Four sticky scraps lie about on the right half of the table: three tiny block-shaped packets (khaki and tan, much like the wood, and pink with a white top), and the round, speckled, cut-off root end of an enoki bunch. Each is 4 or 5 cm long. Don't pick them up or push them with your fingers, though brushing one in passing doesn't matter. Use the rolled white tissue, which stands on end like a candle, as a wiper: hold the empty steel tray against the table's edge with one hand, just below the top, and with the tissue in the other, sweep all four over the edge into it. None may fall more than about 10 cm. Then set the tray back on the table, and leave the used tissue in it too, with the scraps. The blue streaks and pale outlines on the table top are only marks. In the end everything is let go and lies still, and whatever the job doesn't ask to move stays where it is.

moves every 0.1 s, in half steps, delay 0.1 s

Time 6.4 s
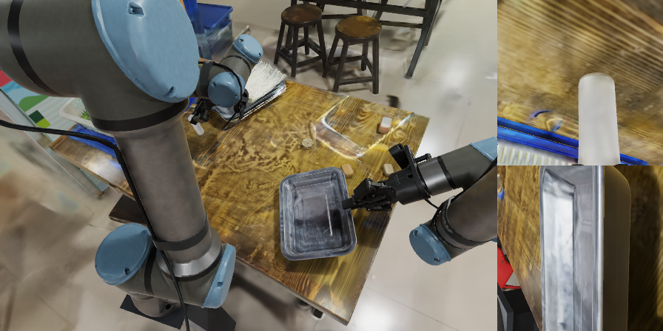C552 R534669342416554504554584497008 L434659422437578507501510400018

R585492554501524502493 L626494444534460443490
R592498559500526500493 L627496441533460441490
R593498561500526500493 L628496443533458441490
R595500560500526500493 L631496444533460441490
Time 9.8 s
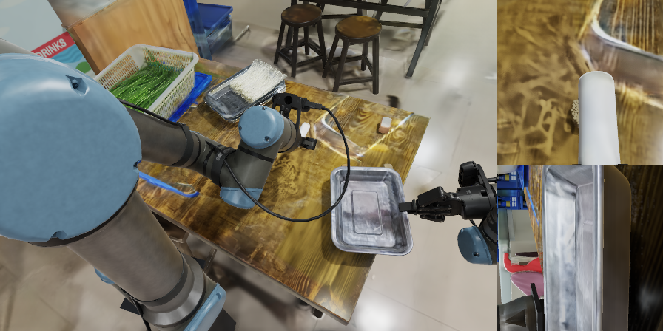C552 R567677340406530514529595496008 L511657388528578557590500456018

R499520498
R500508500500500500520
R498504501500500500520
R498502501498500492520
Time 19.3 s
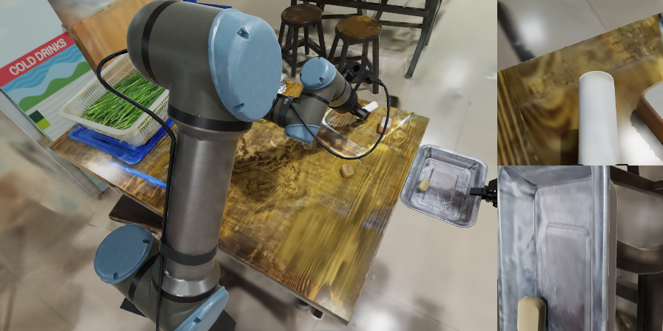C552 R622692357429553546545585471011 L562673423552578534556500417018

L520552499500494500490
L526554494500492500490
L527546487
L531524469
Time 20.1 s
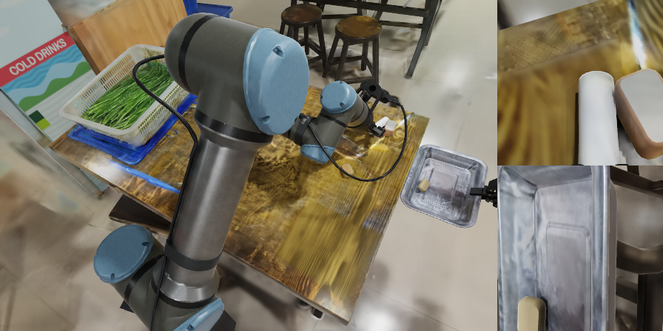C552 R622692357429553546545585471011 L573683413550578537559500419018

L574500398
L574500398
L574500398
L562494413
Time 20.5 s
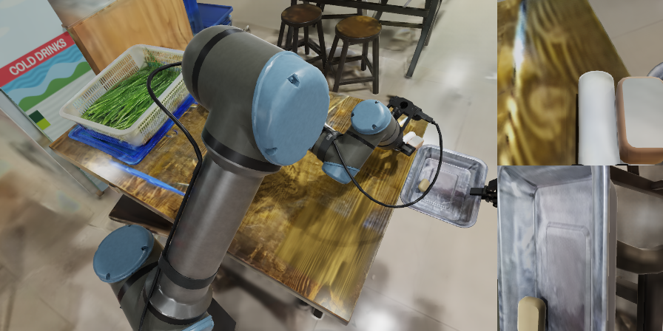C552 R622692357429553546545585471011 L587683394550578537559500419018

L551484428
L514462470500498500490
L490442498
L440446510500490500490
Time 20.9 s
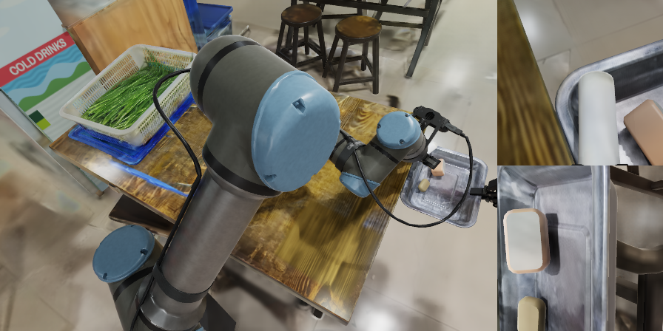C552 R622692357429553546545585471011 L594679383550578537559500419018

L412460499500484500490
L376478484500474500490
L358484475502470499490
L345494468500468500490
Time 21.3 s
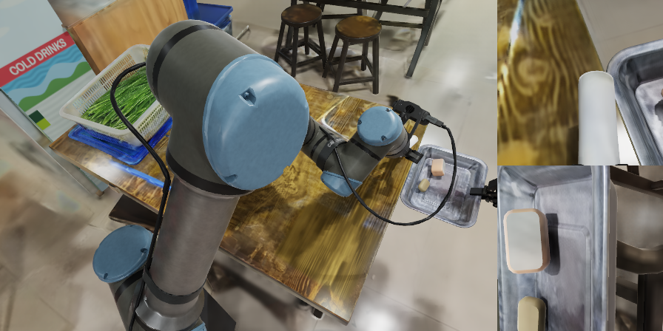C552 R622692357429553546545585471011 L577673382545579542568500427018

L343494469500468500490
L345494468500468500490
L343494467502468499490
L360494470502472499490
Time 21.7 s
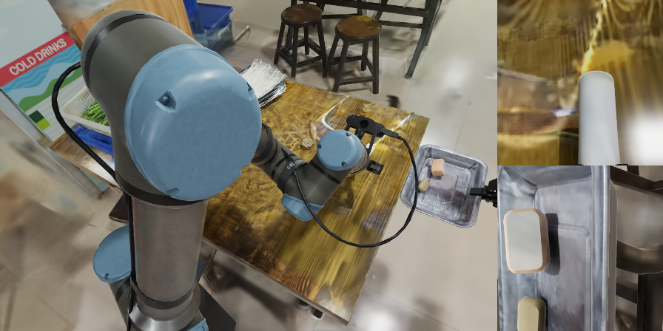C552 R622692357429553546545585471011 L549672376536579551582500442018

L376496475500474500490
L415496482500482500490
L441496489499488498490
L475498495
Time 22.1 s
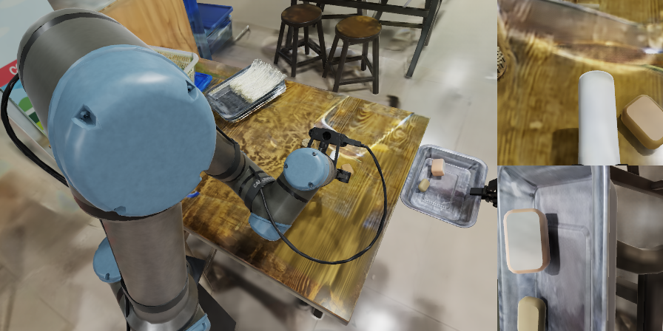C552 R622692357429553546545585471011 L528672371528578555589500455018

L488498499
hold
hold
R498502501503500501490
R496502502
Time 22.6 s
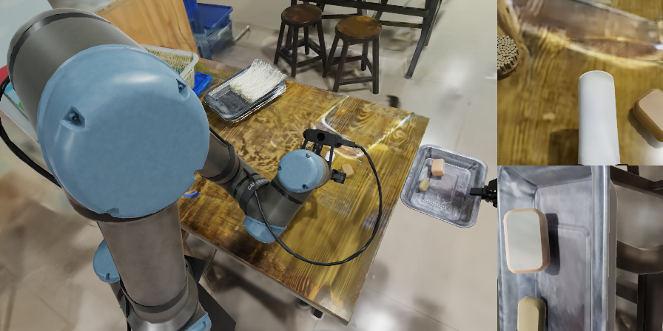C552 R622693357429553546545585471011 L526672371528578556590500456018

R493504504506502508490
R489502505508502512490
R487502504509502513490
R483500506509502509490
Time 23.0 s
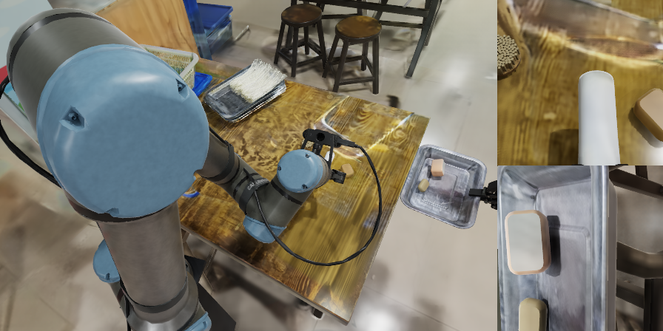C552 R622694357428549548541587473011 L526672371528578556590500456018

R500500500500500500490
R500500500500500500490
R504494498
R510486497
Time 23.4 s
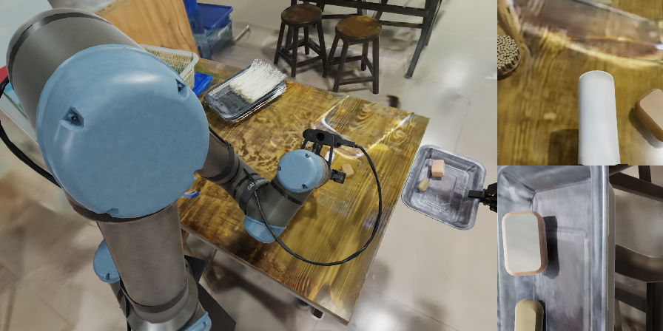C552 R622695357428548550540588474011 L526672371528578556590500456018

R509496496
R507494496
hold
hold
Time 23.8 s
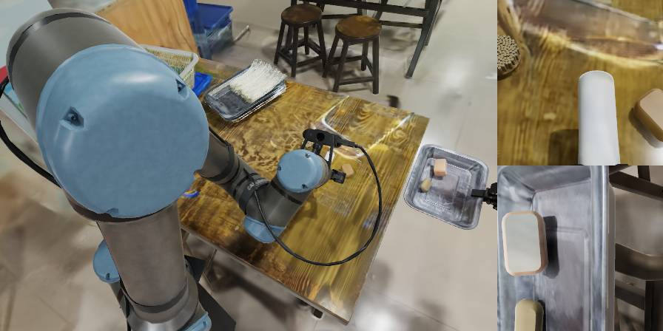C552 R624694357428548549541587474011 L526672371528578556590500456018

L504508503
R500496500499500498490 L504516504500498500490
R500494500497500495490 L512538510
R500494500494502492490 L516552514501496502490
R497494499494502492490 L524554513
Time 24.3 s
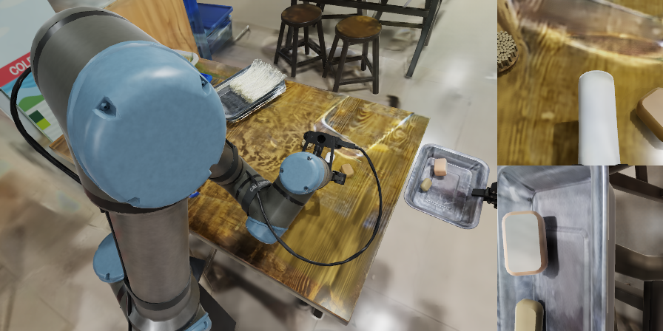C552 R624693357429550549543586473011 L527676372527578556590500457018

R497494499495502494490 L530546507500496500490
R500494500 L543526492
L553514480
L578504463
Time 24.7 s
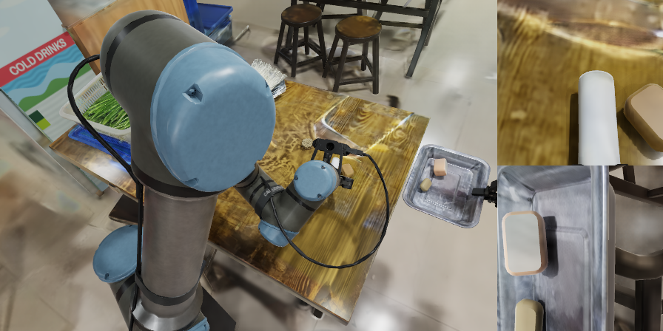C552 R623692356431554548545584470011 L533683373526578557591500459018

L597504456
L613502448
L614502445
L615502444
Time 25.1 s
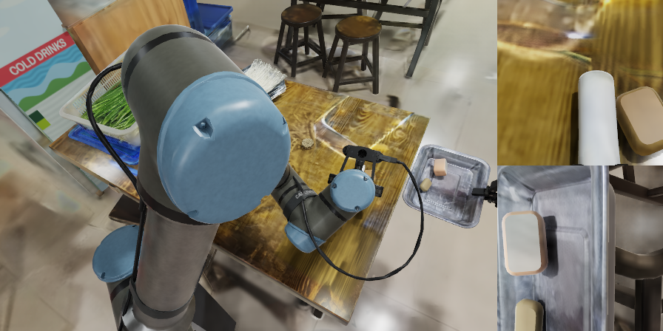C552 R623692356431554548545584470011 L551683365526578557591500459018

L615502444
L614502447
L614502445
L583488461
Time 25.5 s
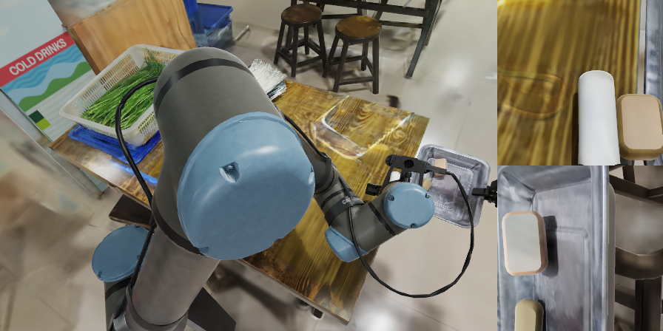C552 R624692356431554548545584470011 L572683355526578557591500459018

L554474473
L498456501
L468444516
L421456544
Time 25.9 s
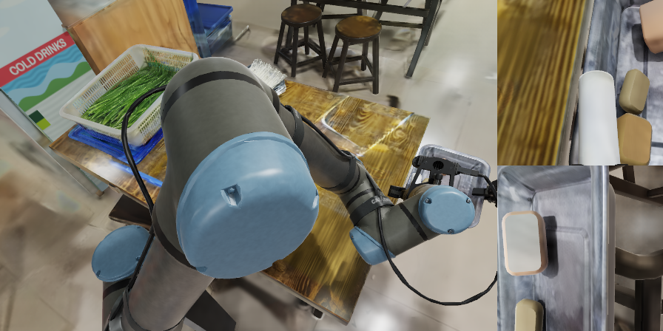C552 R624692356431554548545584470011 L579678352526578556591500458018

L402472558500498500490
L378488573
L370492576500496500490
L363498580
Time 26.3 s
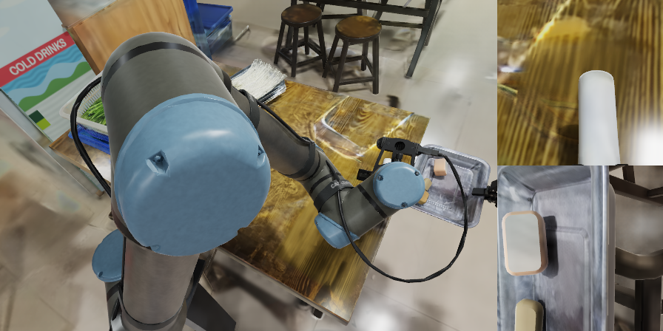C552 R624692356431554548545584470011 L560673363525578557591500459018

L366498581500494500490
L364498582
L366496581
L363496580500496500490
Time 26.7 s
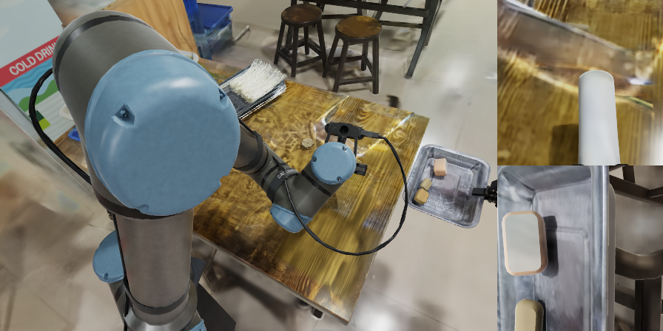C552 R624692356431554548545584470011 L535672377524578557592500462018

L366498581
L378498573
L392498565500498500490
L426498544
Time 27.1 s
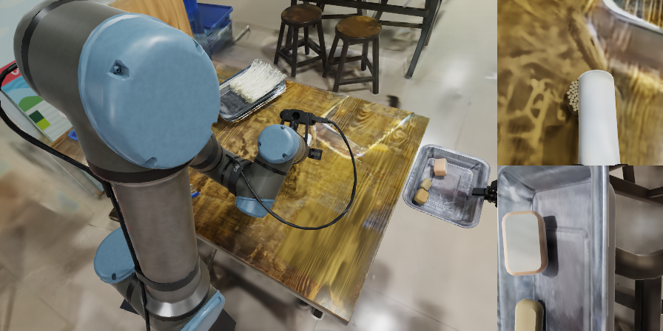C552 R624692356431554548545584470011 L511672392523578558593500464018

L450500530
L479500513
L491500504
hold
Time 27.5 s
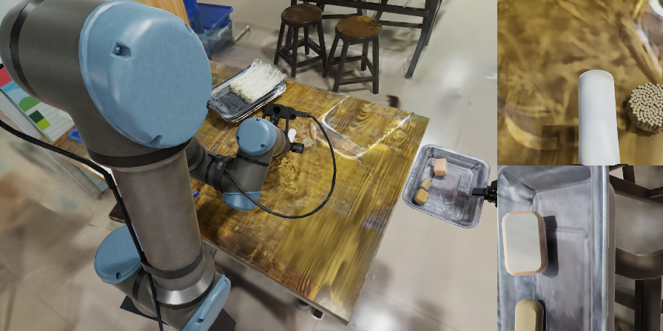C552 R624692356431554548545584470011 L503672397522578558593500464018

hold
R497500499 L502508504
L503516510
R496502500 L506538521
R494504501 L508550530500502500490
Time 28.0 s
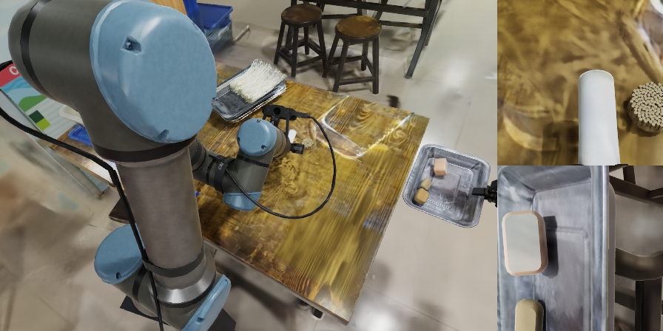C552 R624692357431554548545584470011 L503674398522578558593500464018

R492504502 L515554526
R494504501 L523546520500504500490
R496504500 L541528502
R496506497 L552514487
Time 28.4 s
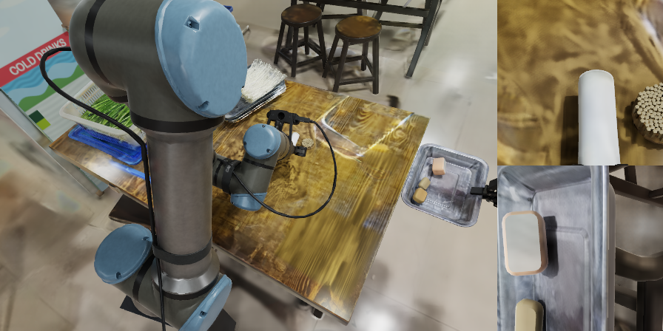C552 R623692357431554548545584470011 L506682402523578558593500463018

R497504499 L582502468
R497504499 L600502459
L619502452
L619502452
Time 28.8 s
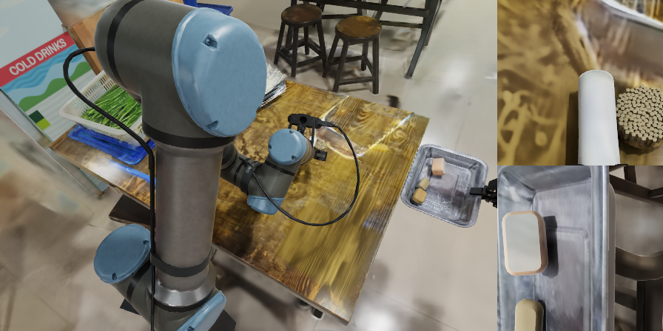C552 R622692357431554548545584470011 L521683396524578558593500463018

L622502450
L622502450
L621504451
L621504451
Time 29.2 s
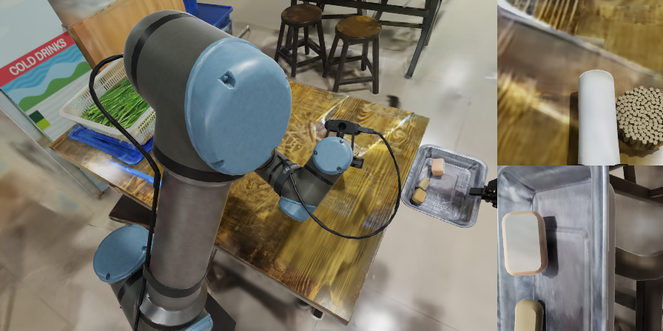C552 R622693357431554548545584470011 L544683387524578558593500463018

L620504449
L622502448
L621502451
L621502451
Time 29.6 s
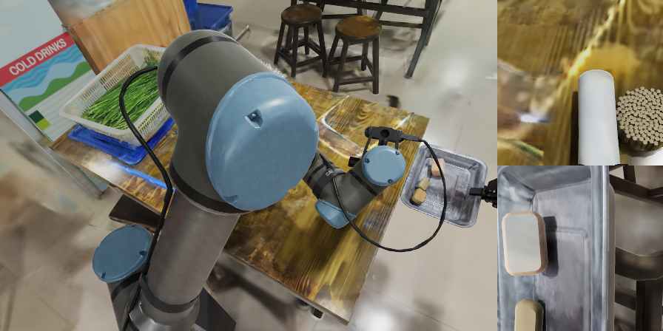C552 R622693357431554548545584470011 L566683378524578558593500463018

L619502452
L620502449
L590486461
L564470472
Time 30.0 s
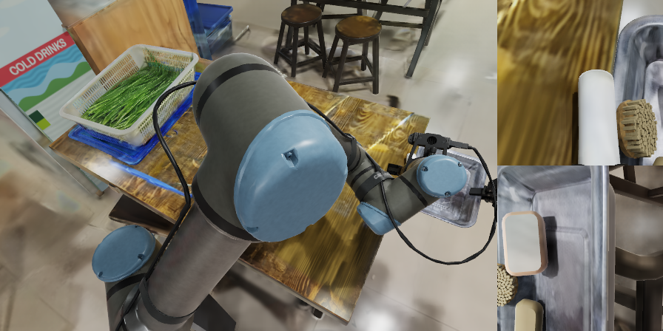C552 R622693357431554548545584470011 L587682370524578558593500463018

L511442486501502502490
L482420491500504500490
L442408482500512500490
L428408471500518500490
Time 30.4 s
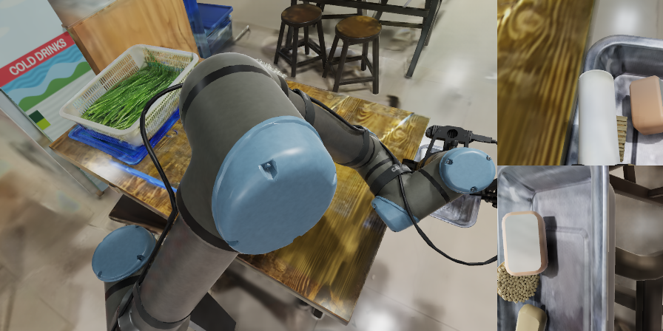C552 R622693357431554548545584470011 L589672366524578557592500461018

L419416460500522500490
L423422463500522500490
L444446472500516500490
L462462481500510500490
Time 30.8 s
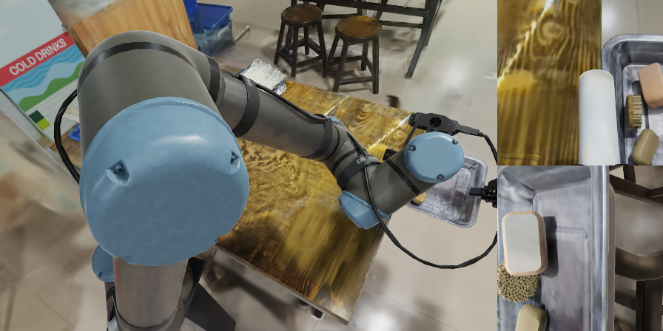C552 R622693357431554548545584470011 L575657360531578553586500449018

L485486492
L494494496
hold
hold
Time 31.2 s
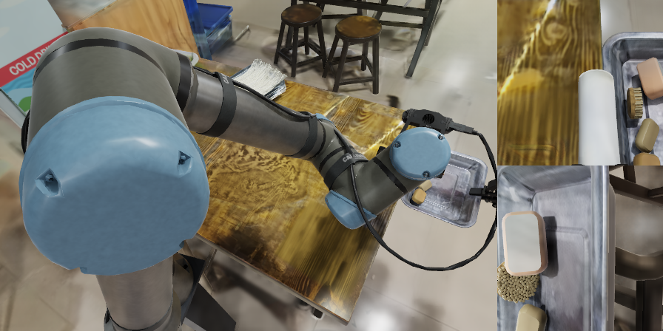C552 R622693357431554548545584470011 L572653358533578552585500447018

R499488498 L500502504
R501476497 L499502507
R503444496 L495502516
R507424496 L493502521
R495416507 L490504534
R480426514 L488502539
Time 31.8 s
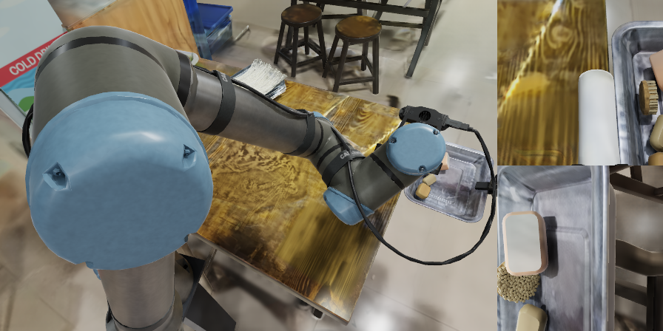C552 R623683357431554548545584470011 L571654361533578552585500447018

R445450534 L485504550
R425468547 L482504554
R400490564 L482504558
R392498570 L482506558
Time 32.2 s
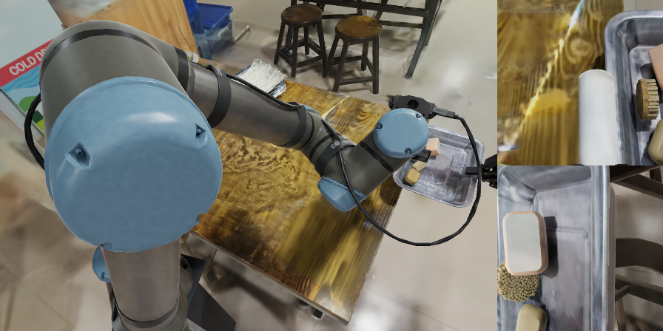C552 R612674363431554548545584470011 L569654370533578552585500447018

R385504573 L482506554
R387502574 L485506550
R392504570 L487504540
R397504567 L489504537
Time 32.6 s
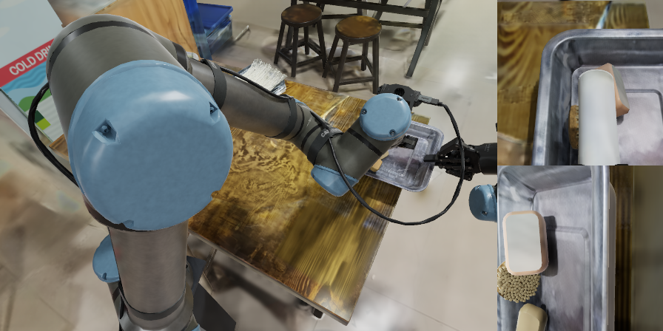C552 R591675376431554548545584470011 L566654380533578552585500447018

R419514552 L492502529
R440520541 L493502526
R471530521 L496502515
R487532511 L496500511
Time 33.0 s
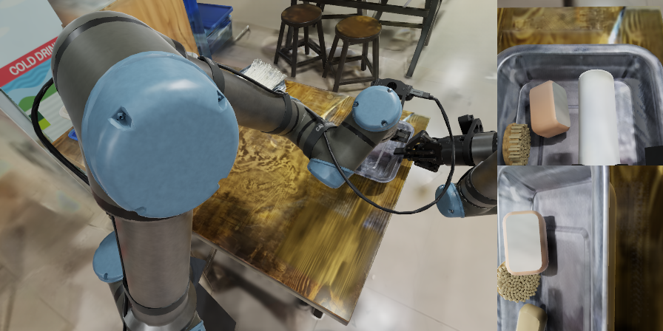C552 R577678385431554548545584470011 L564655385533579552585500447018

R499528503 L500508504
R501518502 L500516504
R501508502501500497514 L500538500
R501504502501500497511 L499554498
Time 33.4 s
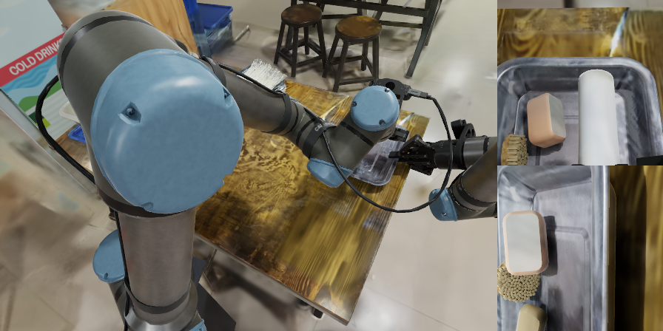C552 R576682386431554548545584470011 L564656386533578553585500447018

R504498500499500498511 L499572498
R507494496 L500578500
R518486491 L500576500
R526480485 L499568498
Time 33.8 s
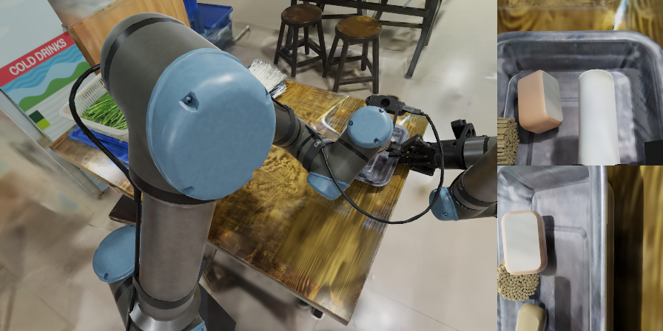C552 R577682385431555547546583470022 L564669386533578553585500447018

R538466477 L499556498
R542456472 L499550498
R553434467503500501530 L500538500
R559416461503500501530 L499532498
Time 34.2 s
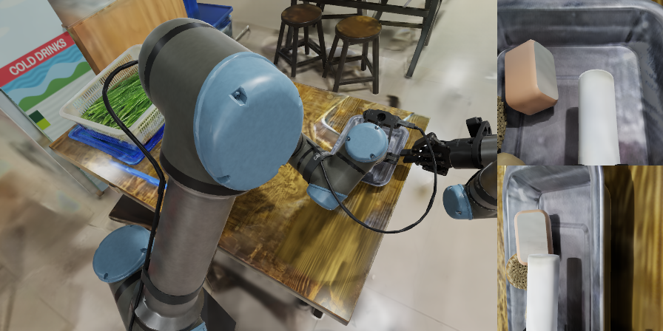C552 R583676381431555547546583470022 L564678386533578553585500447018

R563404460500500500540 L499520498
R559402461500500500540 L499516498
R544426471500500500539 L499508498500500500518
R530450480502500499527 L499506498500500500518
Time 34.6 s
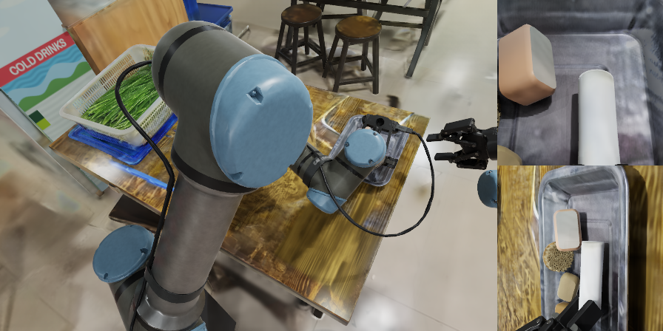C552 R593660374431555547546584470067 L564682386533578553585500447018

R513480491500500500514 L499504498500500500518
R507490496 L500504500500500500510
hold
hold
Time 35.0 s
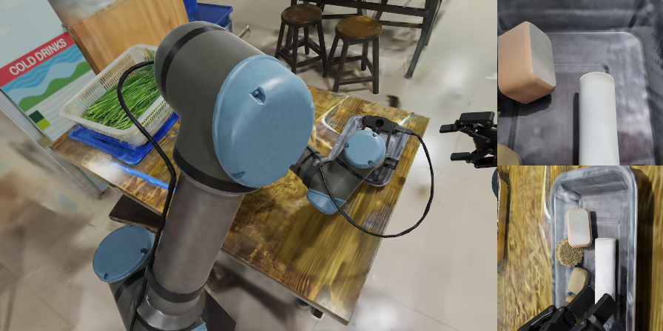C552 R596655372431554547546584471088 L564682386533578553585500447036

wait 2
L498494496
L497488495
L492470488
L489458483
L486436476500500500507
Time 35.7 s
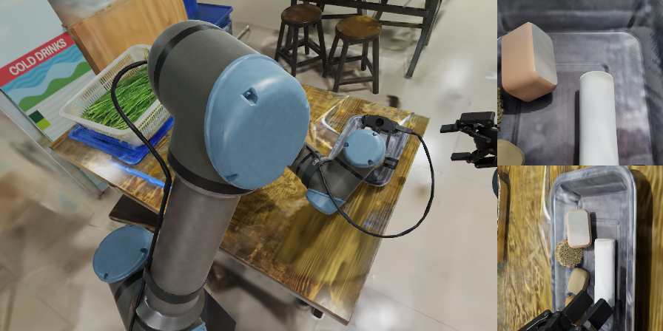C552 R596655372431555547546584470088 L563680385533578552585500447036

L485424474500500500507
L481400471500500500530
L479388468500500500524
L480388470500500500540
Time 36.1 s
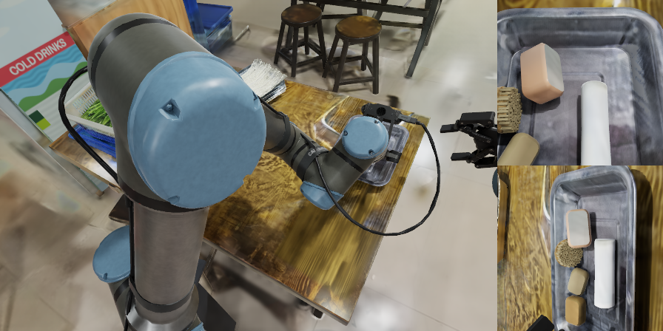C552 R596655372431555547546584470088 L560665380533579552585500447050

L484400472502500499531
L488430481502500499520
L494452487500500500508
L497480495
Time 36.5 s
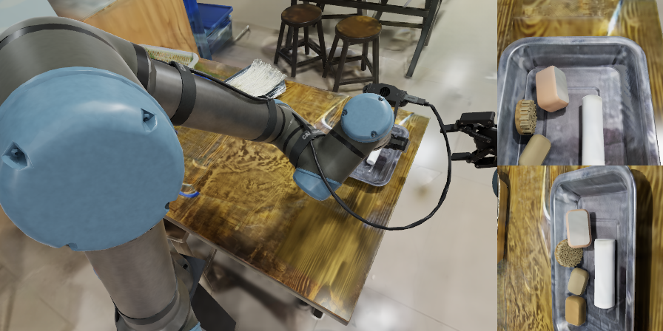C552 R596655372431555547546584470088 L557649375533578553585500447088

L501488497
L502496499
L500496500
hold
hold
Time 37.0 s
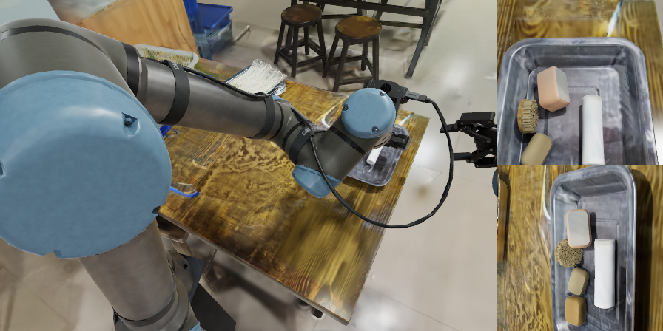C552 R596655372431555547546584470088 L557647375533579552585500447088

hold
hold
hold
hold
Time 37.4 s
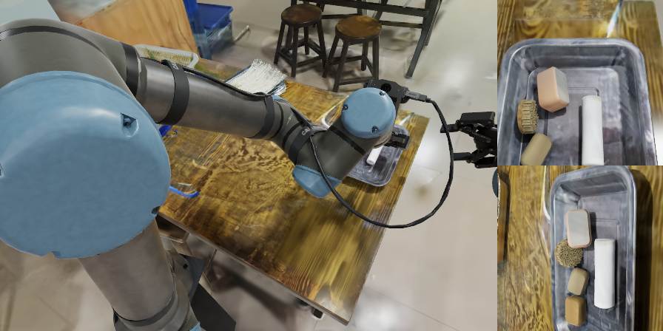C552 R596655372431555547546584470088 L557647375533579552585500447088

hold
hold
hold
hold
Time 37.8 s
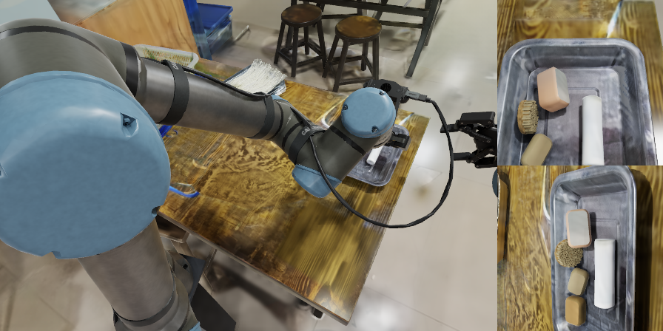C552 R596655372431555547546584470088 L557647375533579552585500447088

hold
hold
hold
hold
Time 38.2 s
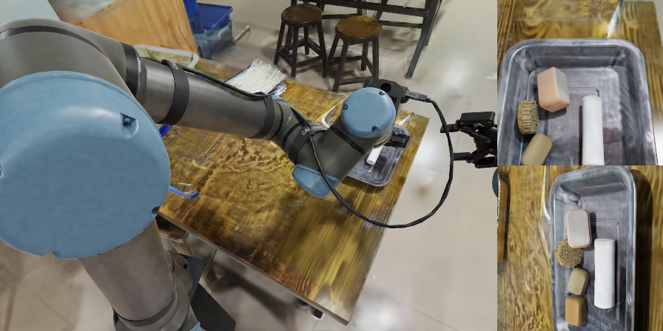C552 R596655372431555547546584470088 L557647375533579552585500447088

done
